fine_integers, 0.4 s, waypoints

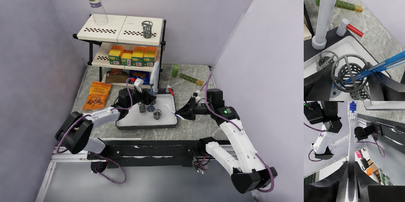R 148 -123 260, 27 86 -43, -34 -33 -88, 13. L 315 10 180, 61 -78 -15, -67 -60 44, 56. Camera -131 33 864, 51 -3 -86, -3 -100 2
14841,-12300,26004,-19446,5225,-478,1278,31460,1019,17991,18547,-4204,12674,5602

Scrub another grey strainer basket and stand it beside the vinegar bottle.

14781,-12339,26026,-19470,5233,-344,0,33072,5833,21563,18601,-4194,12678,1484
